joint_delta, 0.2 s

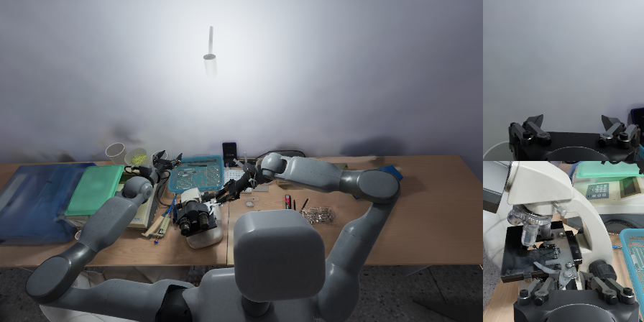R joints 66 56 -96 102 95 -13 -39, 414 118 201, -7 78 -62, 100 9 0, 30. L joints 100 17 -68 -103 -100 11 -8, 656 330 265, 93 -26 -27, -28 -96 -3, 89. Camera -93 18 1068, 64 -2 -77, -7 -100 -3

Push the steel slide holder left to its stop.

R487512501500502507513499
